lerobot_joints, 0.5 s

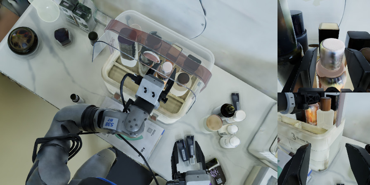R joints 8 -66 20 -52 47 -3 -16, 233 -78 185, 80 58 -12, 59 -81 -1, 46. L joints -50 33 -37 -28 -59 31 75, 369 67 213, 100 4 -9, 4 -100 1, 37. Camera 164 17 863, 17 11 -98, 54 -84 0
{"right_j1.pos": 7.8, "right_j2.pos": -66.4, "right_j3.pos": 20.4, "right_j4.pos": -52.1, "right_j5.pos": 47.3, "right_j6.pos": -2.6, "right_j7.pos": -16.4, "right_grip.pos": 57, "left_j1.pos": -49.6, "left_j2.pos": 32.8, "left_j3.pos": -36.8, "left_j4.pos": -28.0, "left_j5.pos": -59.2, "left_j6.pos": 31.3, "left_j7.pos": 74.9, "left_grip.pos": 46}

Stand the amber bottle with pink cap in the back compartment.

{"right_j1.pos": 7.8, "right_j2.pos": -66.4, "right_j3.pos": 20.4, "right_j4.pos": -52.1, "right_j5.pos": 47.3, "right_j6.pos": -2.6, "right_j7.pos": -16.4, "right_grip.pos": 57, "left_j1.pos": -43.0, "left_j2.pos": 38.2, "left_j3.pos": -33.5, "left_j4.pos": -42.5, "left_j5.pos": -65.0, "left_j6.pos": 35.2, "left_j7.pos": 78.6, "left_grip.pos": 44}
